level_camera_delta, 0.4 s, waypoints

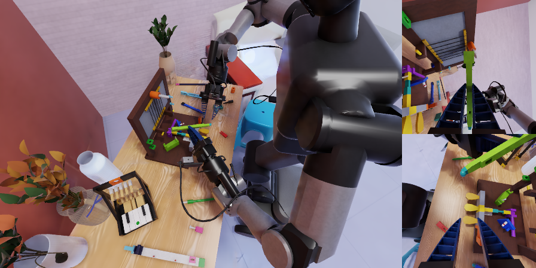R 32 626 533, -19 78 -59, -98 -14 12, 34. L -48 556 403, -52 -27 81, 33 -94 -10, 12. Camera 796, -1 83 56, 100 1 0

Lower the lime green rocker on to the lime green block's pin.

R505478482466529473501 L500500500500500500488
